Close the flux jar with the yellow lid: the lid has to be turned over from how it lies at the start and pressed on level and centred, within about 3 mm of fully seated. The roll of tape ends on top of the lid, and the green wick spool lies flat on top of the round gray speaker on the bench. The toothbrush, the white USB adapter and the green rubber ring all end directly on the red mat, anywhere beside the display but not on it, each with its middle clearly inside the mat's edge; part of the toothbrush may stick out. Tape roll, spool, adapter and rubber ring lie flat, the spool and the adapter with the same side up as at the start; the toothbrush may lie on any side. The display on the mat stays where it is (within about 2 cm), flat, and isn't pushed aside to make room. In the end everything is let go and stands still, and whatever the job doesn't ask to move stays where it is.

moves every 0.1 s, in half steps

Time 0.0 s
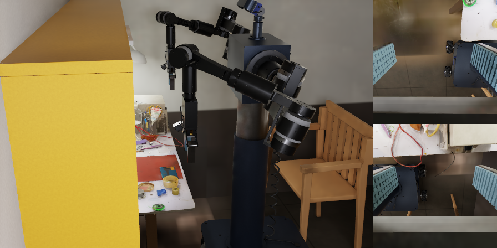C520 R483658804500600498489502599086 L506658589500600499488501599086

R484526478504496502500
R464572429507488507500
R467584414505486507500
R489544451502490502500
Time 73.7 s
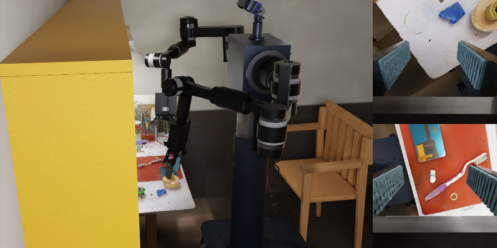C520 R479691708498597474400500506075 L490690626484599506540501592059

L506494485
hold
hold
hold
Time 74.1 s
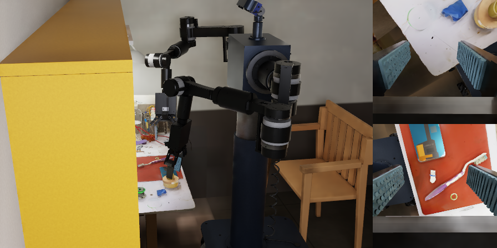C520 R479691708498597474400500506075 L491690625484599506539500592059

hold
hold
hold
hold
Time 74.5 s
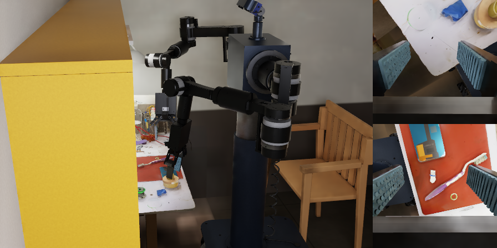C520 R479691708498597474400500506075 L491690625484599506539500592059

hold
hold
hold
hold
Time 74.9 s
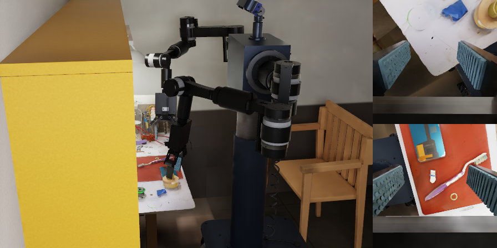C520 R479691708498597474400500506075 L491690625484599506539500592059

hold
hold
hold
hold
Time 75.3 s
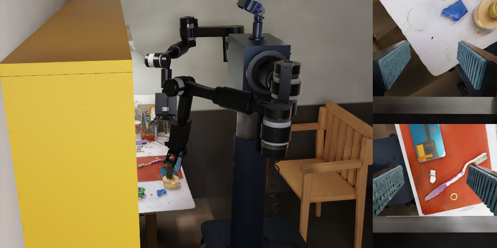C520 R479691708498597474400500506075 L491690625484599506540500592059

done
